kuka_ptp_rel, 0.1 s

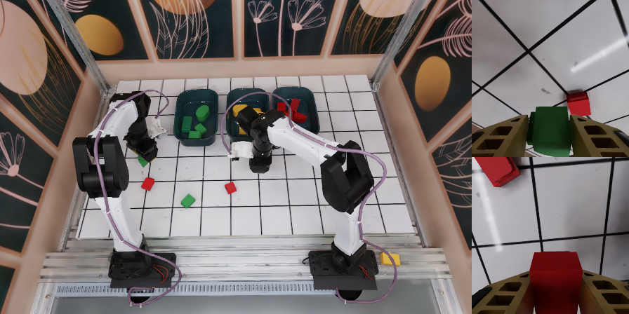R joints 40 112 91 -64 0 -48, 305 -60 95, 7 6 -100, 100 -6 6, 31. L joints 1 115 92 -74 -7 37, 349 331 83, -13 12 -98, -61 -80 -2, 32. Camera -162 -2 956, 50 2 -87, -1 -100 -2

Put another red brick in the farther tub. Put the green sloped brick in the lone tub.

R: PTP_REL {A1 -0.18, A2 -0.05, A3 0.01, A4 0.07, A5 0.02, A6 0.00}
R: GRIP(0.0)
L: PTP_REL {A1 -0.03, A2 0.19, A3 0.15, A4 -0.07, A5 -0.01, A6 -0.03}
L: GRIP(0.0)
